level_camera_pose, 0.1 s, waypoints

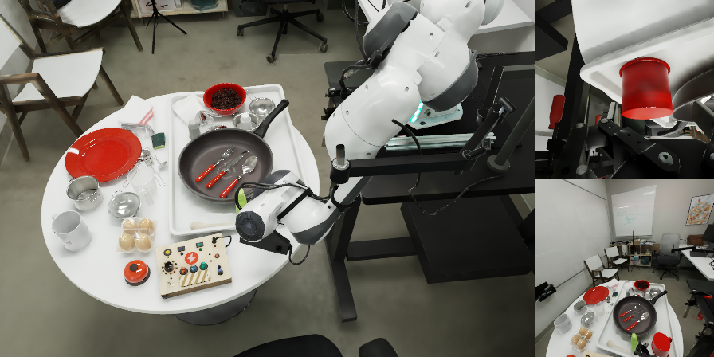R 28 980 707, 21 69 69, -95 -1 30, 88. Camera 1072, -1 78 63, 100 1 0
R507745427521569569405499530088

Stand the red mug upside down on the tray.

R507746427521569569404500529088
